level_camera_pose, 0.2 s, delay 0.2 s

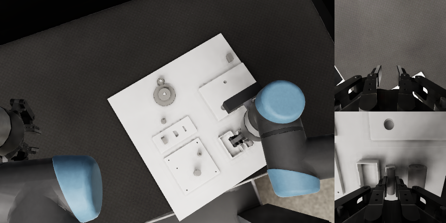R 209 788 101, 5 100 -8, 85 0 52, 14. L -273 608 69, 0 100 0, 6 0 100, 28. Camera 833, 0 98 21, 100 0 0
R552697275505600492585500552014 L432652267500600500506500600028

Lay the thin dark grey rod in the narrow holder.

R552698275502600497585500553000
